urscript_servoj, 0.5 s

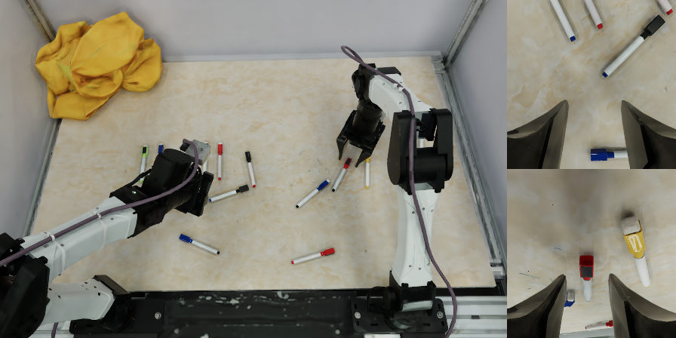R joints 5 131 104 -66 -2 34, 392 -245 28, -7 4 -100, -50 -87 0, 39. L joints -35 71 35 -11 -7 -6, 265 143 85, 62 -29 -73, -42 -91 0, 49. Camera -162 -22 975, 48 3 -87, 0 -100 -3
servoj([0.0859, 2.2845, 1.8128, -1.1579, -0.0414, 0.5970]) # right
rq_move(137) # right
servoj([-0.6046, 1.2422, 0.6176, -0.1860, -0.1265, -0.1116]) # left
rq_move(108) # left

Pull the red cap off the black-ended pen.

servoj([0.0857, 2.3076, 1.8032, -1.1379, -0.0433, 0.6001]) # right
rq_move(140) # right
servoj([-0.9961, 1.2655, 0.5675, -0.1430, -0.1690, -0.1597]) # left
rq_move(75) # left
